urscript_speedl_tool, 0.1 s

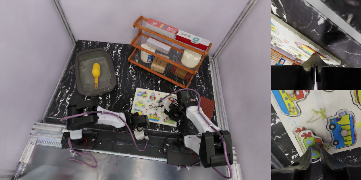R 234 942 320, -35 92 18, 46 1 89, 12. L 17 960 339, 28 87 41, -85 42 -30, 0. Camera 975, 1 88 48, 100 -1 0

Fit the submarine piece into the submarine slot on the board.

speedl(in_tool([0.000, 0.000, 0.000, 0.00, 0.00, 0.00]), a=5) # right
rq_move(255) # right
speedl(in_tool([0.000, 0.000, 0.000, 0.00, 0.00, 0.00]), a=5) # left
rq_move(255) # left
